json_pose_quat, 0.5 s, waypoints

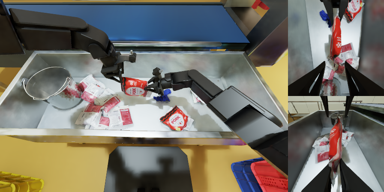R 538 26 214, 2 93 -36, 100 -2 -1, 16. L 542 137 295, -1 -25 -97, -100 2 1, 50. Base. Camera 217 25 682, 50 1 -87, 1 -100 -1
{"right": {"position": [0.538, 0.026, 0.214], "rotation": [0.400, -0.590, -0.574, -0.403], "gripper": 0.016}, "left": {"position": [0.542, 0.137, 0.295], "rotation": [0.093, 0.695, -0.708, 0.087], "gripper": 0.050}, "base": [0.000, 0.000, 0.000]}

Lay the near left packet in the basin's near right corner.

{"right": {"position": [0.534, 0.006, 0.229], "rotation": [0.400, -0.590, -0.575, -0.403], "gripper": 0.000}, "left": {"position": [0.543, 0.138, 0.304], "rotation": [0.095, 0.697, -0.706, 0.084]}}
